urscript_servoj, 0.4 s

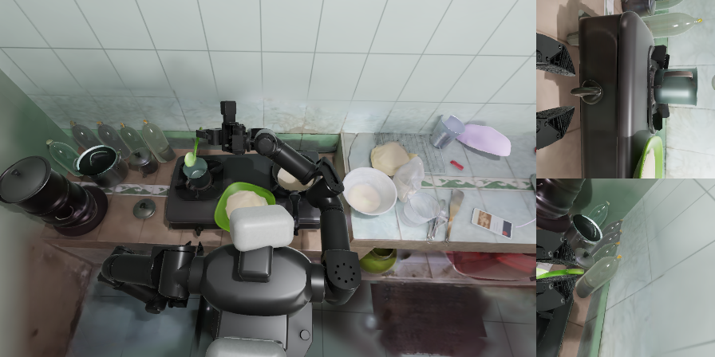R joints -83 0 59 -74 -119 34 -46, 552 273 494, 49 71 -50, 51 -70 -50, 11. L joints -18 67 -115 -97 12 -63 89, 207 320 109, 97 0 -26, 0 -100 0, 38. Camera -128 -41 1395, 47 3 -88, 6 -100 0
servoj([-1.4540, -0.0016, 1.0259, -1.2948, -2.0793, 0.6004, -0.8006]) # right
rq_move(224) # right
servoj([-0.3116, 1.1774, -1.9991, -1.6936, 0.2105, -1.1077, 1.5565]) # left
rq_move(150) # left

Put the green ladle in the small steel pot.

servoj([-1.4664, -0.0215, 1.0979, -1.3031, -2.0960, 0.5490, -0.7709]) # right
rq_move(255) # right
rq_move(149) # left
